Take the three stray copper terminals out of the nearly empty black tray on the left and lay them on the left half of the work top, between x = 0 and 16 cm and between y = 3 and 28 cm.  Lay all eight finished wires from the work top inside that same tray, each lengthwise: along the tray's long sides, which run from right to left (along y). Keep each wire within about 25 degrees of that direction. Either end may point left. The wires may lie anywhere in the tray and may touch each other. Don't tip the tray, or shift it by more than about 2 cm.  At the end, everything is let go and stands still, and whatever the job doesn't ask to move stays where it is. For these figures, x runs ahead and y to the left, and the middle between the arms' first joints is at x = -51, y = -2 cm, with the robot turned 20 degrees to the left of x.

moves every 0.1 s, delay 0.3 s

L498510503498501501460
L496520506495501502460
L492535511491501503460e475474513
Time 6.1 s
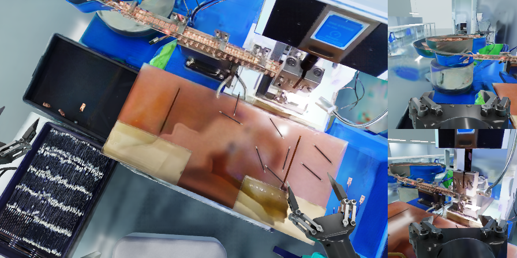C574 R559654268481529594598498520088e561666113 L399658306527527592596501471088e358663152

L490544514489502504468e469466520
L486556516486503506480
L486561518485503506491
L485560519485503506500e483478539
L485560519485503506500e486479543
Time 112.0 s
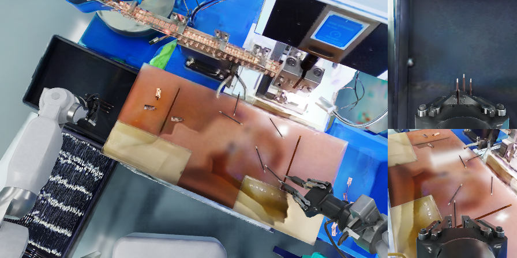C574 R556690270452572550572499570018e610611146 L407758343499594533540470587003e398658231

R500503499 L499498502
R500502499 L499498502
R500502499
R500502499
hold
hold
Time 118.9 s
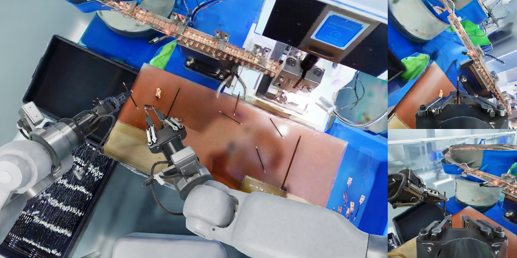C574 R473667309455543578587501549017e583592224 L457669324549549572564424509004e368664203

R552505495495501497500 L433511520488487503497
R553507498495501497500 L439527517487487503497
R554507500495502496500 L444538515487487503497
R555507502495502496500 L459554510487488502497
R554507502496501496500 L472562506487488502497
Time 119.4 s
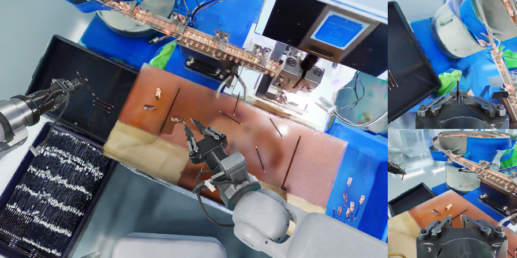C574 R497669303457552574587501550017e599589204 L425675334532566568564432536004e363657206

R556508504496502496500 L484569501486488502497
R556508503495502496500 L490569500486488502497
R555509503495502496500 L493570499486489502497
R555510504495502496500 L493570499486489503497
R555514504495502496500 L494570500486488503497
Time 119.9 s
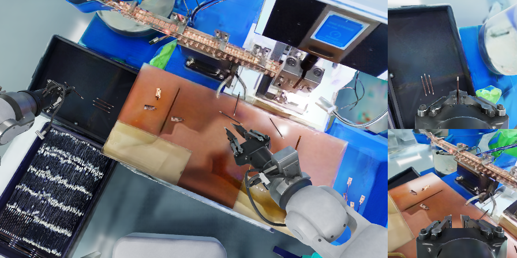C574 R522673301461562568587500550017e607591186 L408703338514581556555446564004e369658211

R555517505496502496500 L496570501486488502497
R549523505496502497500 L497566503489491502497
R543527505496502497500 L496562504492493502497
R530528504497501498500 L497550504496496501497
R519527504 L499540503
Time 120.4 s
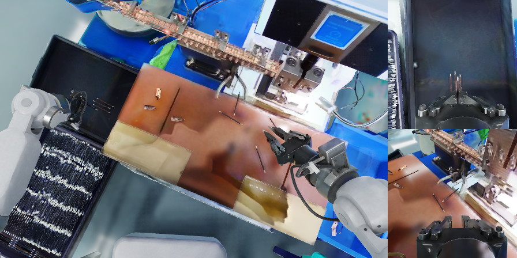C574 R547679301465570562587499549017e609594177 L406738338501593538543466583004e384662221

R510521502 L498527502
R506517501 L500518501
R503509500 L499508502
R503505500 L499502501
R503503500
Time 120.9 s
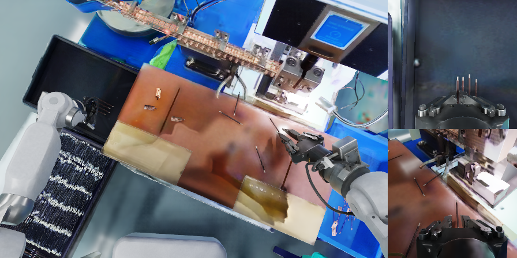C574 R557690303467572561587500549017e609594180 L406758340498594534539470587004e395661228

R502503499
R502503499
R502503499
R501502499
hold
hold
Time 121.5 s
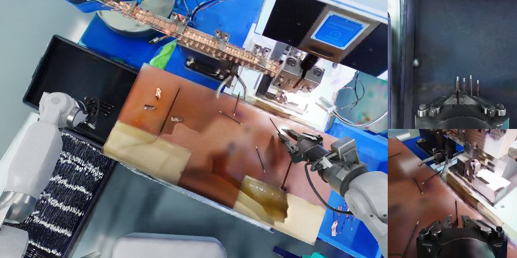C574 R558692303467572560587500548017e609594181 L406760341498594533539470587004e397660229

hold
R500503501 L500500500500500500514
R500506502 L500500500500500500509
R500507502 L500500500500500500507
R501507501
R501505501500500500483
R501504501500500500483
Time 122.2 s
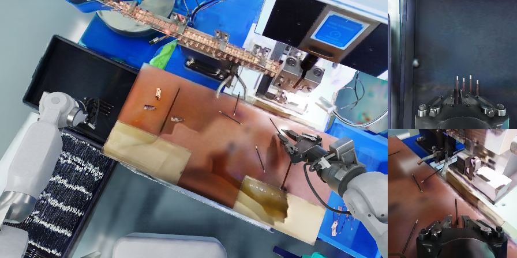C574 R558694303467572560587499548017e608594182 L406760341498594533539470587012e397660229

R500503500500500499490
R500502499
R500502498
R500502498
R500502498
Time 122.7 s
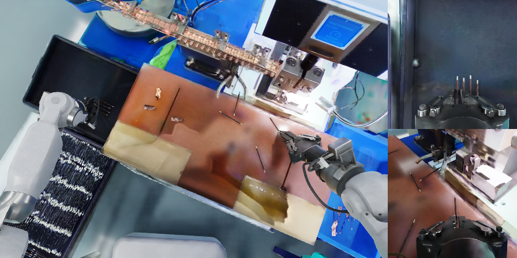C574 R558694304467572561588498548003e608594182 L406760341498594533539470587012e396660229

R499502498
R499502498
R500502498
R498494495 L499490498
R495487493 L498479495
R484476492502500502498 L499463495501501499500
R475468493504500503498 L501453493
R460470493505499504498 L502441495508506498510
R451473495506499504498 L505435496513510497510
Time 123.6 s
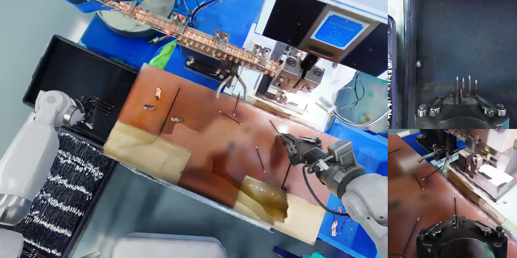C574 R556691301468573561588499548003e609594180 L404752339497595532540472587012e391661225

R445481495506498504498 L503435493513511497507
R444486496506498504498 L507433495513512497500
R444492495506498504498 L507432496513512498500e477499475
R444494496506498504498 L506434495513511498500e480498478
R444496497505498504498 L509434495513511497500
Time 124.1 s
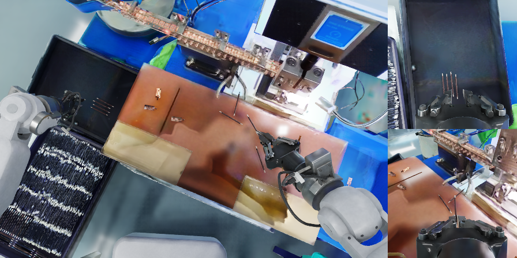C574 R535680300464564568588499548003e608594181 L406721336508588548551455574021e375661214

R444495497505498504498 L507434495513511497500
R445495497505498504498 L515435493513511497500
R444496497505498504498 L522438489513511497500
R445495500505499504498 L536447484513512497500
R445494502505499505498 L543455481513512498500
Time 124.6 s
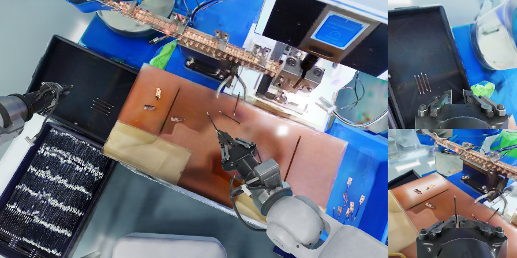C574 R510678300460555573587499549003e603593195 L409691334522576561560440553021e365658206

R447491507505499505498 L554469477513512498500e491500483
R449491511505499504498 L558479476513512497500e494502483
R455488518504499502498 L562492474511512498500
R460488521 L564498475511511498500
R471487523 L564502482506507498500
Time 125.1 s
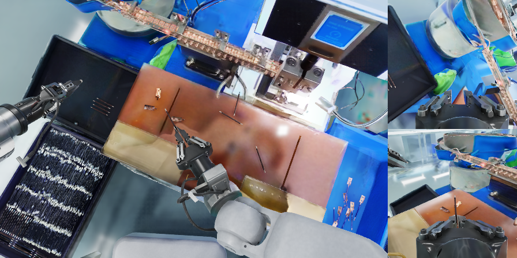C574 R481675303455544577586500550003e590596217 L432666325541556572564426521021e361658199

R478488521 L561507488501503499500
R488492517 L549506500
R492493512 L538507507
R496496507 L520508511
R498496503 L512507510
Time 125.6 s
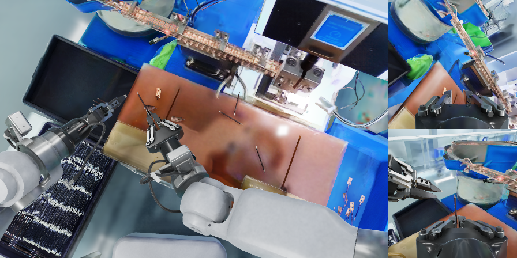C574 R468671312454543578586500551003e580596228 L458667318548549573565424508021e366664198

R499497501 L503504507
R498497501 L502502502
R499497501
R499497501
R499498501
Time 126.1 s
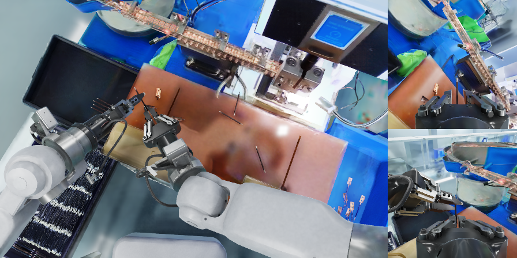C574 R467670314454543578586500551003e579596230 L466670321549549572565424508021e373667203

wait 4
L500500500500500500478
L500500500500500500478
L500500500500500500487
hold
hold
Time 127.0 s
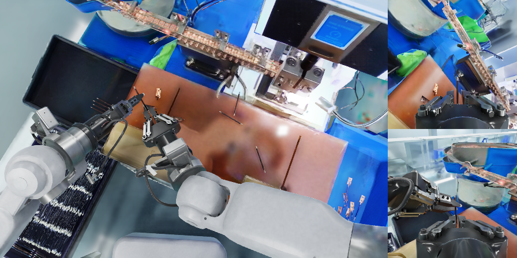C574 R467670314454543578586500551004e579596230 L467670321549549572564424508008e373667203

hold
R500499500500500500516
R500498500500500500516 L500499500
R504496494500500500512 L489499503
R509495488 L478499506
R521495481 L457500512498498501497
R529497476499501499500 L447501515497497501497
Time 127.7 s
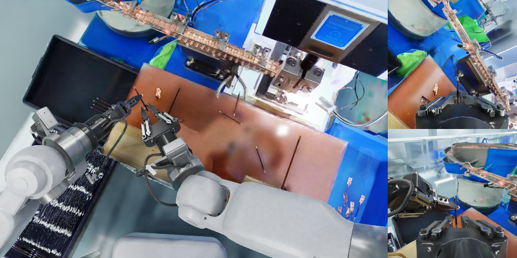C574 R467669314454543578586500551017e580595228 L467669321550548572564424507004e371666203

R536501475496503498500 L435500520493492502497
R539502474494504498500 L430500521489488502497
R544504477494504498500 L430503521488487503497
R544506478494504497500 L431510520488487503497
R544507481494504497500 L438526517488487503497
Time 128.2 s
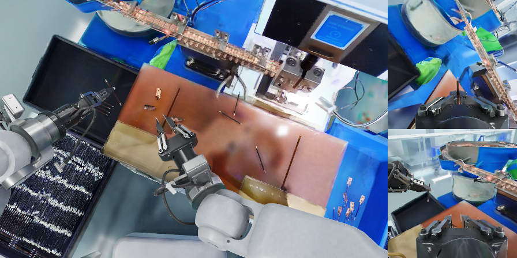C574 R479667304457546578588500548017e590593218 L445671327544556570565426518004e365661202

R543507482494504498500 L443538514488487503497e496490508
R546509483494505497500 L457554507486487502497e502497507
R545509483494505497500 L467562503486487503497
R544508483494504498500 L482567500486488503497
R545508484494504498500 L489568497486488502497
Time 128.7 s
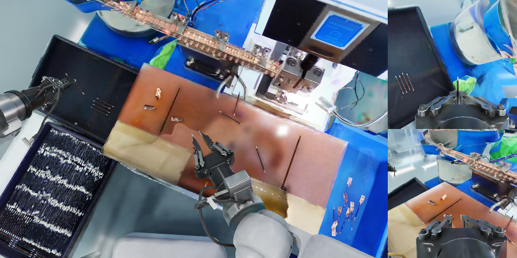C574 R505671294466557575591500541017e603593195 L412687336523574563560438551004e364656207

R545510485495505497500 L491568497487488502497
R543511485495505497500 L490569497487488503497
R542515485494504498500 L492569498486488503497
R543518487494504498500 L494569500486488503497
R540523491495505497500 L495564502489491502497
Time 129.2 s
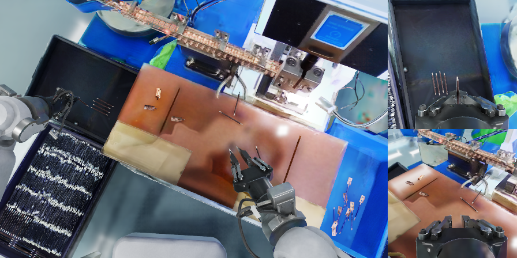C574 R527676285475566571594499534017e610598173 L406722335507588547549456575004e374661213

R534526494496505498500 L496561503493494501497
R522528496497502499500 L495549503496496501497e528503515
R515528498 L497540503e524502513
R507521498 L500525504
R504516498 L498516503
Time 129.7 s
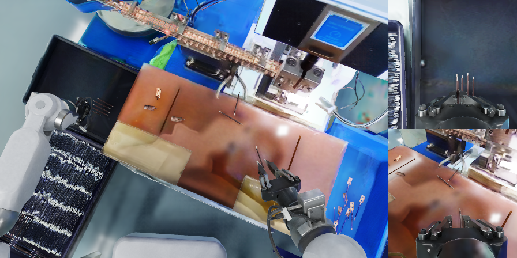C574 R544686281481572567596499528017e611602161 L404753336497594534540470587004e388663223

R501509499 L498507502
R501505498
R500503498 L498499501
R500503498 L499498502
R500502498 L499498501
